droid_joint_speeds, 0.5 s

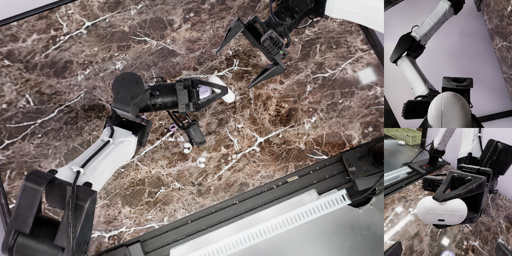R joints 28 117 94 -58 -76 -100, 307 -82 211, -36 90 -24, 85 42 33, 95. L joints -40 120 66 58 65 108, 273 -34 205, -26 -96 4, 35 -13 -93, 40. Camera 126 91 766, 17 -7 -98, -37 -93 0

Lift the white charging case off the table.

[0.00, 0.01, 0.02, -0.03, 0.01, -0.03, 0.00, 0.02, 0.01, 0.02, 0.07, 0.06, 0.04, 0.63]
